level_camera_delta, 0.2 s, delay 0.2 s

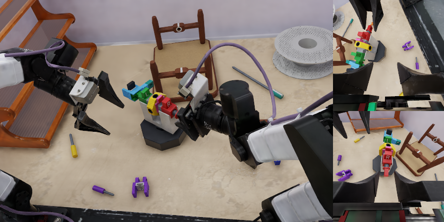R -48 576 516, -75 21 62, 60 -16 78, 46. L -223 549 510, 80 55 -24, -42 23 -88, 77. Camera 701, -12 73 68, 99 16 0

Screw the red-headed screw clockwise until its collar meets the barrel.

R501500499501500499501 L500500500500500500501
